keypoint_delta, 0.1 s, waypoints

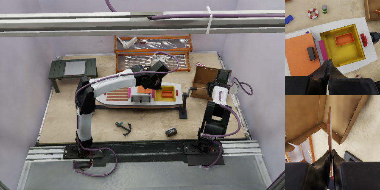R 369 1037 956, 17 70 70, 9 69 -72, 5. L 68 933 889, 22 62 75, 96 0 -28, 0. Camera 1172, 0 75 66, 100 0 0

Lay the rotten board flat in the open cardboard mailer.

R499521507546473503540471514 L499501499502498501502498501
